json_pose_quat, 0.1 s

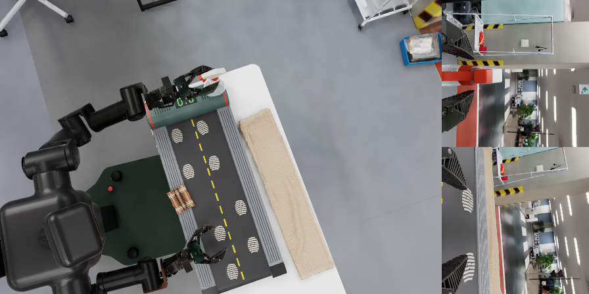R 469 -182 126, 97 22 -11, 21 -97 -11, 95. L 586 443 286, 99 14 0, 14 -99 0, 51. Camera 490 21 1477, 4 12 -99, 97 -25 1
{"right": {"position": [0.469, -0.182, 0.126], "rotation": [0.112, -0.745, -0.042, -0.657], "gripper": 0.095}, "left": {"position": [0.586, 0.443, 0.286], "rotation": [0.048, -0.705, -0.051, -0.706], "gripper": 0.051}}

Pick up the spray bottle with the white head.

{"left": {"position": [0.586, 0.443, 0.285], "gripper": 0.009}}
